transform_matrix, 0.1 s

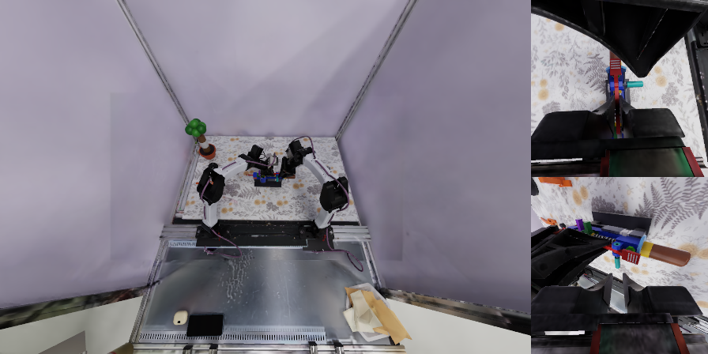R 309 -99 152, 13 48 -87, -1 -87 -49, 23. L 343 -49 120, -4 -84 -54, -100 4 0, 7. Camera -175 -4 972, 50 0 -87, 1 -100 0
right matrix: 0.991 -0.013 0.132 0.309 -0.075 -0.873 0.482 -0.099 0.109 -0.488 -0.866 0.152; gripper: 0.023
left matrix: -0.020 -0.999 -0.035 0.343 -0.541 0.041 -0.840 -0.049 0.841 0.002 -0.541 0.120; gripper: 0.007

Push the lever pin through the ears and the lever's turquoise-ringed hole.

right matrix: 0.992 -0.020 0.125 0.308 -0.078 -0.875 0.477 -0.099 0.100 -0.483 -0.870 0.150
left gripper: 0.000
